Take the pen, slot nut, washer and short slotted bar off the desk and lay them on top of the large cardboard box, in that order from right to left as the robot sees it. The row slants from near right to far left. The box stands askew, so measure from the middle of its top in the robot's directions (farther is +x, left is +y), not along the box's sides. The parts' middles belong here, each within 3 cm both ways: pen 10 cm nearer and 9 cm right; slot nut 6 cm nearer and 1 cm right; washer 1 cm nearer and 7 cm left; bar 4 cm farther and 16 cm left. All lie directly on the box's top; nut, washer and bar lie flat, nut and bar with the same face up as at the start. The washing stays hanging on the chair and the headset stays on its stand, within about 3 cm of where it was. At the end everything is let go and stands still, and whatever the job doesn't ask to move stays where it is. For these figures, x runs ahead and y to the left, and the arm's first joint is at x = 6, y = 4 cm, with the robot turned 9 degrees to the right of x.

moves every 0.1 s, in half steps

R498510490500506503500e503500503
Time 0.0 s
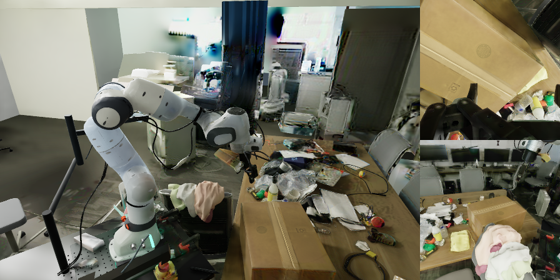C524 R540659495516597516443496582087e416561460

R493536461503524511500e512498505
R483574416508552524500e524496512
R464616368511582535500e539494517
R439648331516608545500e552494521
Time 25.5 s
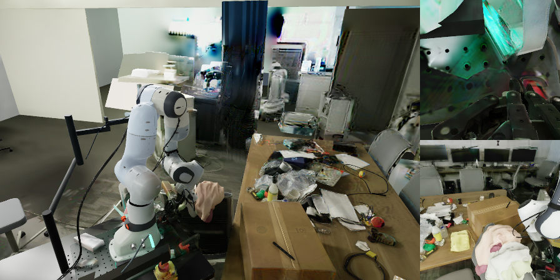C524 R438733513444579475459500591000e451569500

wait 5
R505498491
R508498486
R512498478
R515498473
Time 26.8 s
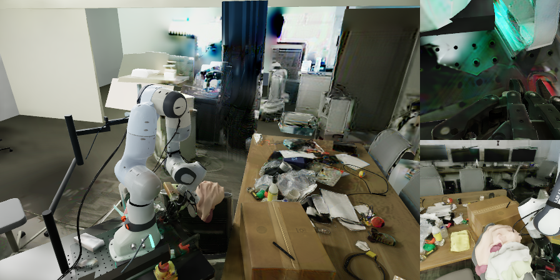C524 R441733510443579476460500592000e452569499

R502496474
R502496477
R508474483
R518454487
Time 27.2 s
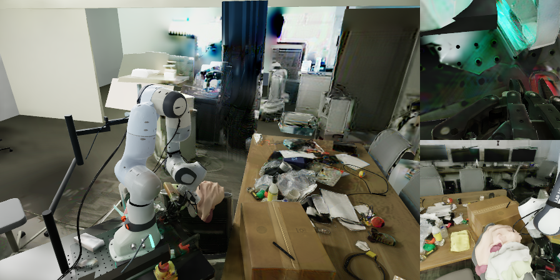C524 R442732510444579475460500592000e451569498

R545432501497508506526
R570414519495520512526
R563426518493518510522
R544448508495512506513
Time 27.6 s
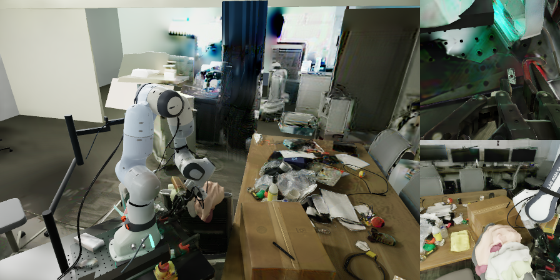C524 R449725512439577479465498594021e450566493

R515470495493506504505
R498480490492502503500
R494482489492500503500
R497484489493500502500
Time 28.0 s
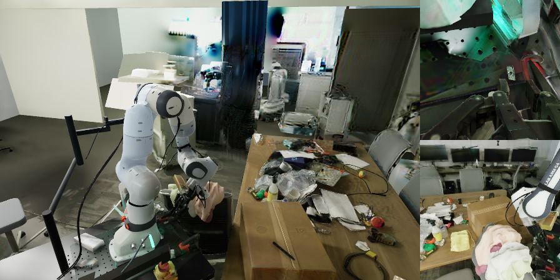C524 R451723513438576480467498594026e450566492

R498486493
R501488496
R501490499
R500494500
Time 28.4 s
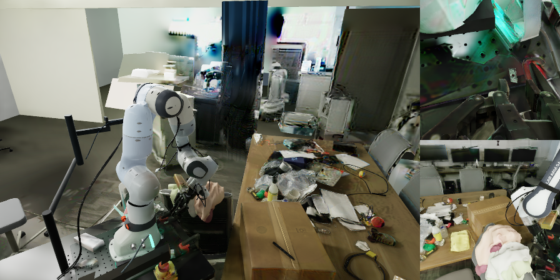C524 R451722512438575478467500594026e449566491

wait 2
R497502497
R497502497
R497502497
R497502497
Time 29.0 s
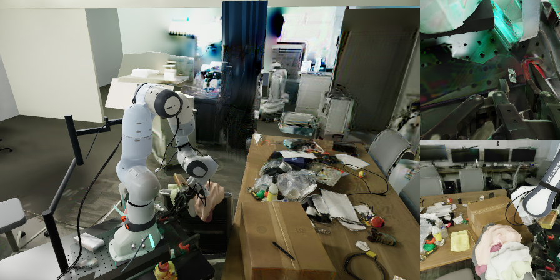C524 R451721512438575478467500594026e449565491

R497502497
hold
hold
hold
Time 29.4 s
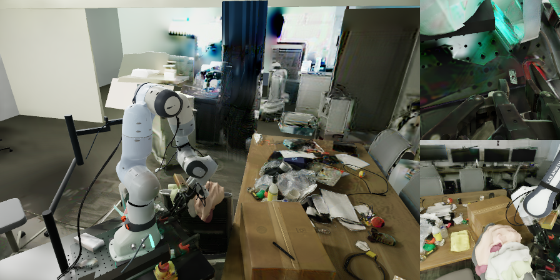C524 R451721512437575478467500594026e449565491

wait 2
R487520499499500501500
R474536495
R466548496499500504500
R465554500
R468552503
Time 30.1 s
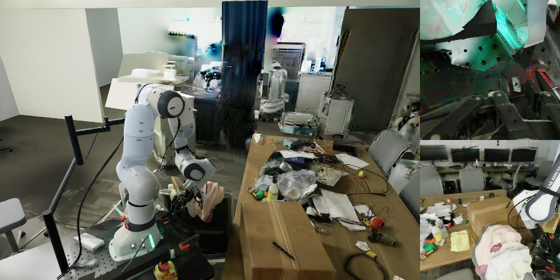C524 R447724510437574477467501594026e450567493

R478542506502500504500
R482536505
R483532506
R485532508
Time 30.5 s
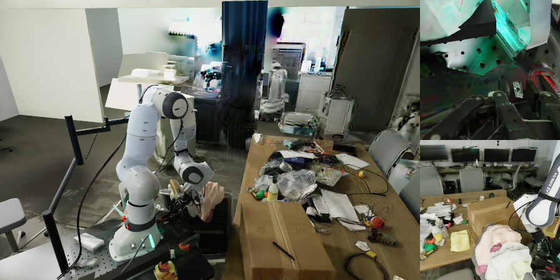C524 R444728509436573477467501594026e454569496

R485530508
R485532505
R485532505
R487528505
